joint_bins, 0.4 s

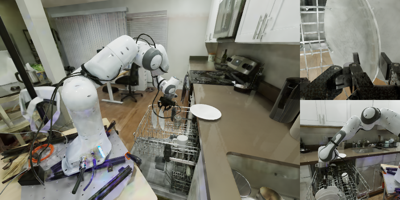R joints -4 56 19 -92 0 137 -31, 611 194 -133, -20 24 -95, -61 73 31, 32. Camera -17 -513 452, 51 73 -44, 82 -58 -1

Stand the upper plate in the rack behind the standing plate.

128 128 128 128 128 128 128 92
